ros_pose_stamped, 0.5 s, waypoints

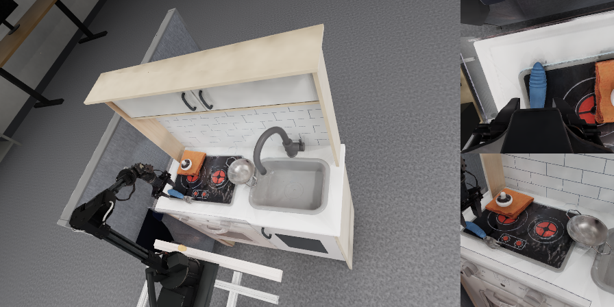R 244 170 56, 0 -1 -100, 99 -16 0, 40. Camera 16 -500 764, 41 49 -76, 26 -87 -42
pose: {position: {x: 0.2444, y: 0.1704, z: 0.0556}, orientation: {x: 0.762, y: 0.647, z: -0.004, w: 0.004}}
gripper: {position: 0.0396}

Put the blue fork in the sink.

pose: {position: {x: 0.2451, y: 0.1676, z: 0.0267}, orientation: {x: 0.772, y: 0.635, z: -0.005, w: 0.003}}
gripper: {position: 0.0400}
